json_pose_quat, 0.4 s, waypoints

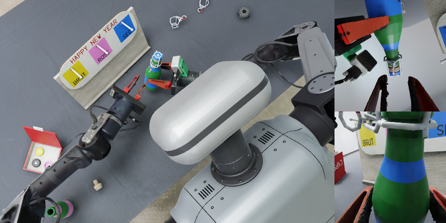R 393 -80 103, 78 62 -1, 60 -76 -24, 52. L 374 -17 186, 35 -90 -27, 93 30 21, 22. Camera 90 121 1064, 18 -15 -97, -64 -76 0
{"right": {"position": [0.393, -0.080, 0.103], "rotation": [0.312, -0.695, -0.150, -0.630], "gripper": 0.052}, "left": {"position": [0.374, -0.017, 0.186], "rotation": [0.535, 0.518, 0.605, -0.284], "gripper": 0.022}}

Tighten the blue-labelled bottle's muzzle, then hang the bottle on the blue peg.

{"right": {"position": [0.396, -0.084, 0.107], "rotation": [0.315, -0.702, -0.133, -0.625], "gripper": 0.010}, "left": {"position": [0.361, 0.020, 0.197], "rotation": [0.454, 0.392, 0.714, -0.362]}}
